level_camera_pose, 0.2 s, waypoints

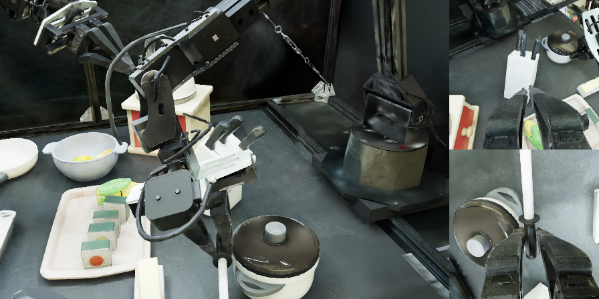R -6 360 407, 34 93 -16, -94 34 -2, 13. L -146 196 620, 83 52 -18, -21 -1 -98, 0. Camera 435, 0 48 88, 100 0 0
R499590352534593484406534498013 L463549405583552482479499402000

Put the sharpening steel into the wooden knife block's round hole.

R498579353537589475410541513000
